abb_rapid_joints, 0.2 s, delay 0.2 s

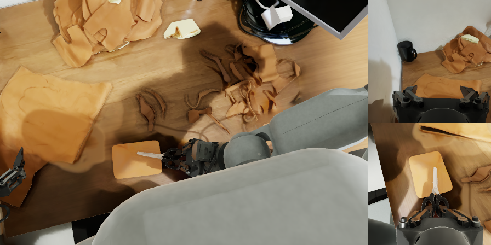R joints -3 38 -92 127 63 -27 29, 209 -15 36, 18 47 -86, 93 -36 0, 14. L joints 116 -69 -72 -135 -23 32 31, 304 347 228, 80 -18 -57, -24 -97 -3, 89. Camera 112 -15 1082, 17 -4 -98, -25 -97 0
T_ROB_R: MoveAbsJ [-3.3,38.5,-92.1,127.1,62.7,-27.0,29.5], vmax, fine, tool0;
T_ROB_R: g_MoveTo 13.6;
T_ROB_L: MoveAbsJ [115.5,-69.2,-72.4,-135.1,-23.1,32.5,30.8], vmax, fine, tool0;
T_ROB_L: g_MoveTo 89.4;

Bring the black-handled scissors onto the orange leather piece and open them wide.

T_ROB_R: MoveAbsJ [-1.8,41.7,-95.7,123.1,62.3,-24.2,28.3], vmax, fine, tool0;
T_ROB_R: g_MoveTo 0.0;
